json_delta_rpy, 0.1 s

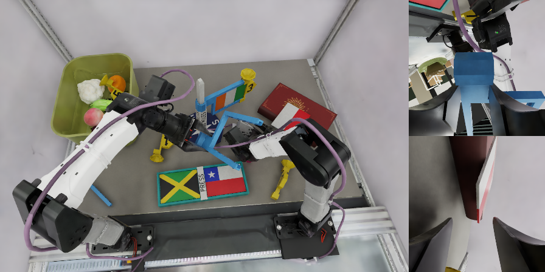R 330 -275 54, 62 -73 -28, 17 -22 96, 60. L 225 11 262, -7 -71 -70, 76 -50 43, 38. Camera -33 32 816, 45 -3 -89, -7 -100 -1

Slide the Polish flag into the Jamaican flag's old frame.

{"right": {"position": {"x": 0.5, "y": 0.4, "z": 0.0}, "rotation": {"roll": -0.1, "pitch": 0.1, "yaw": -0.1}}, "left": {"grip": 0.00}}
